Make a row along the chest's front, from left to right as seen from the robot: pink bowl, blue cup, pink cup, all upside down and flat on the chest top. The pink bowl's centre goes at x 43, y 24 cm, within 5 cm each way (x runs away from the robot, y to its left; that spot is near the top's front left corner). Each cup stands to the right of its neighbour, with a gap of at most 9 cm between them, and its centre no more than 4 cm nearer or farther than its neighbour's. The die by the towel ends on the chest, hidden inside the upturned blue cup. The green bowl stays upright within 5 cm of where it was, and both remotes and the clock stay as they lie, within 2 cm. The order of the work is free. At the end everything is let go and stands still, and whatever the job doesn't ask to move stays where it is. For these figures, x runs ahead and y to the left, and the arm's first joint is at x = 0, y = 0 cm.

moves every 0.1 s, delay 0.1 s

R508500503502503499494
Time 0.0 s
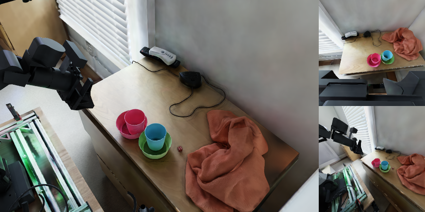C550 R447657386561568541555500417075

R517500506504506498494
R531508509506510499487
R542517511506514500492
R555534511505518504480
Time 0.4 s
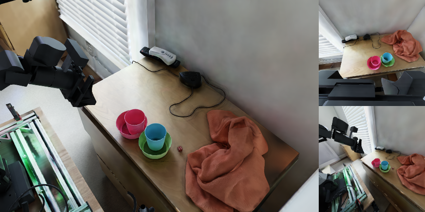C550 R451656387564565541552503415057

R561544511504521505493
R564548510504522505483
R565548510505522504500
R557546508504519503490
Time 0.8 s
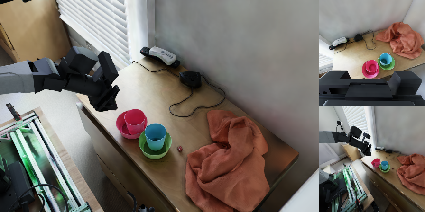C550 R467670391566568532536508407035

R550545506504517502500
R535541503502513502500
R525538501501509502500
R514530499500506502500
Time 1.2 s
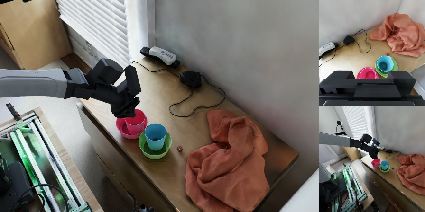C550 R480682392567570525523512403031

R508524497499505501500
R505519496499504501500
R502519496498503502500
R499521495497503504500
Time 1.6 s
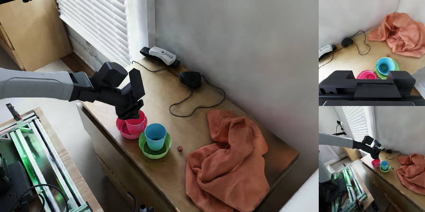C550 R483685393569568524520513403031

R498522494497503504500
R498522494497503504500
R497522494497502505500
R496521494497502505500
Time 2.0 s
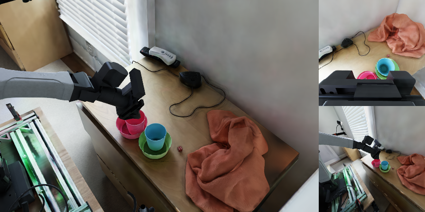C550 R484685393570568523520514403031

R496517495497501504500
R496511495498501503500
R496506496
R497503498
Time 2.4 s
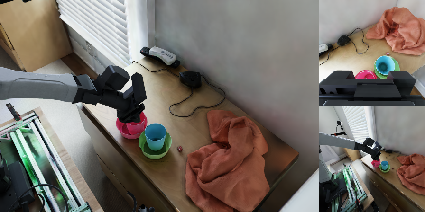C550 R484690392568571521518512402031

R498502499
R498501500
R498501500
R498501500
R498501499
R498501500
R498501500
R498501500
R498501500
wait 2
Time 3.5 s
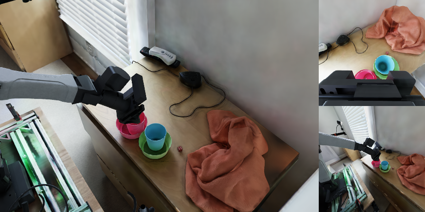C550 R483690392567571520517512402031

hold
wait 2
R503500502501500498500
R507501504502500496500
R506511504502500496500
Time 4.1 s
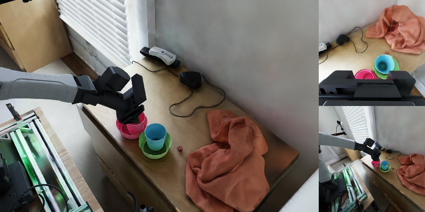C550 R483691392567571520517512402031

R506519504502500496500
R505524503502500497500
R504523503501500498500
R507512504502500496500
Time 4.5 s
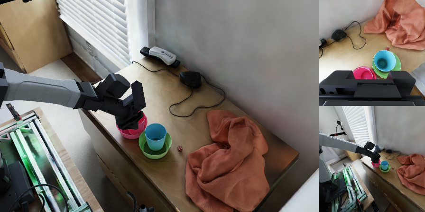C550 R481699391564574519517511402031

R509503506503500495500
R511496506503500494500
R511494506503500494500
R510495506503500494500
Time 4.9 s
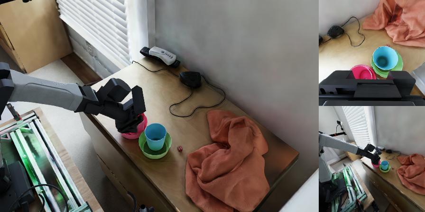C550 R480703390564575519517510402031

R509495505503500495500
R509495505503500495500
R509495505503500495500
R508496504502500496500
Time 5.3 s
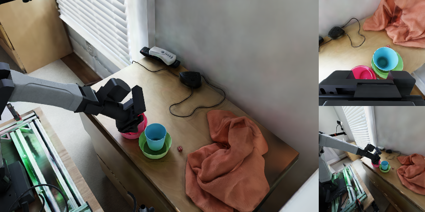C550 R481702391565573519517511402031

R505497503501500497500
R502499501500500499469
R499501499500500500469
R496500497499500502482
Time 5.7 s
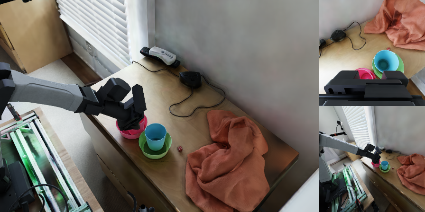C550 R483701392567571520517512402011

R493500496498500504500
R489493496497500505500
R485486496497500506500
R485471497497500505496
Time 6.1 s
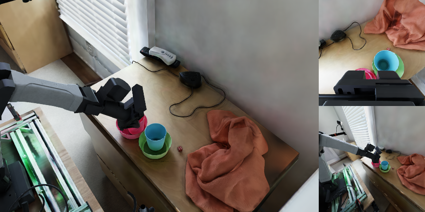C550 R483701392567571520517512402004

R485456499497500504497
R489443502499500501497
R495433506502499497496
R498437505503500495497
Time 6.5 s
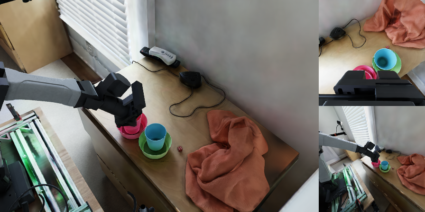C550 R480696391564575518516510402004

R498447503502500496496
R495463501
R493473500
R493477499
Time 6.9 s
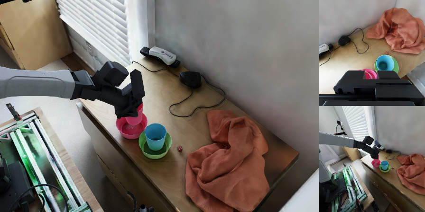C550 R482687393567572520516512402004

R494477500
R496477501
R498481501501500497496
R499490500
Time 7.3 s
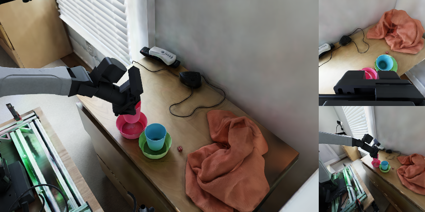C550 R481683393567572520517512402004

hold
R499507498
R499507499
R500506499
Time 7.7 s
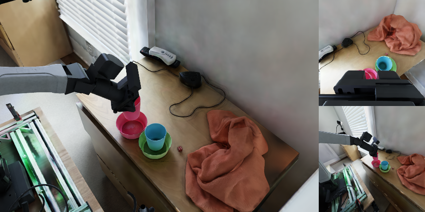C550 R480680393568570520517512402004

R500506499
R500505500
R500505500
R500505500
R500505500
R500505500
R501504497494499499496
R502503494488499497496
R502497501480496493496
R501492509474493490496
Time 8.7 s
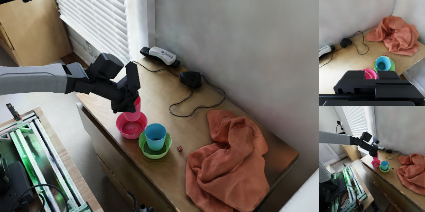C550 R481680392569570516516507402004

R501483521469489486496
R502476528466487484496
R503474530463488482496
R504475529462489482496
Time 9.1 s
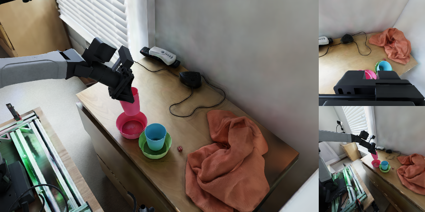C550 R479676402577564507527478406004

R503480527460491482496
R502483526458492482496
R499484531459494482496
R497482537461495480496
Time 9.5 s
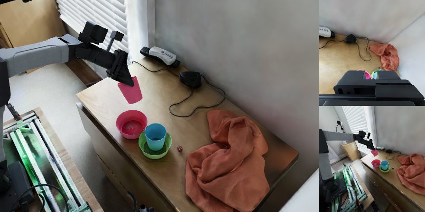C550 R479671416586551497531443424004

R495489543465496480496
R494496545468497479496
R494517543472499482496
R494535539474500484496
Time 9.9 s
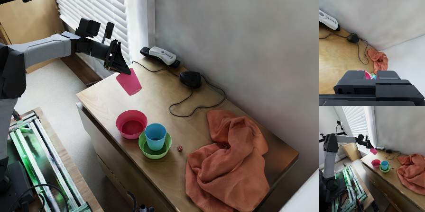C550 R475672431594534489525416453004

R495548530478501488496
R495552522482502491496
R497543514489502493496
R499531510495501494496
